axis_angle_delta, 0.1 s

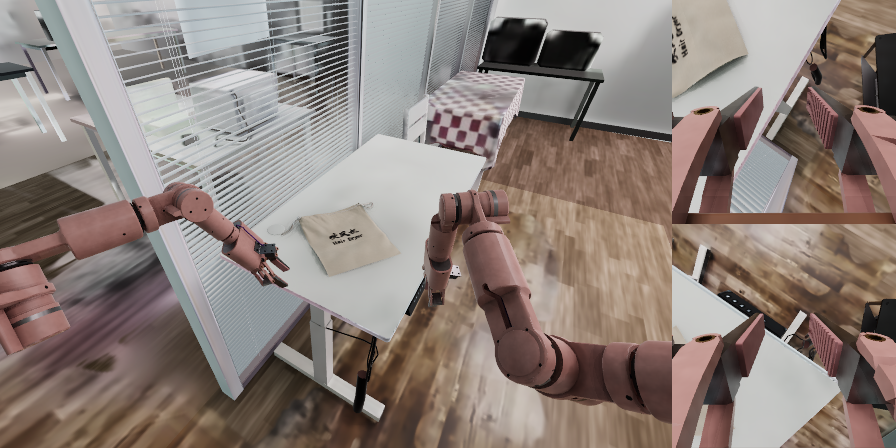R 591 -238 83, 24 -14 -96, -97 -2 -23, 40. L 630 138 108, 19 -48 -85, -98 -1 -21, 40. Base. Camera 56 -1 716, 79 0 -61, 0 -100 0

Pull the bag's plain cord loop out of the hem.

right position: 0.0 1.0 0.2; rotation: 0.49 -0.13 -0.86 3.6
left position: 0.0 0.0 0.0; rotation: -0.56 -0.33 -0.76 0.1
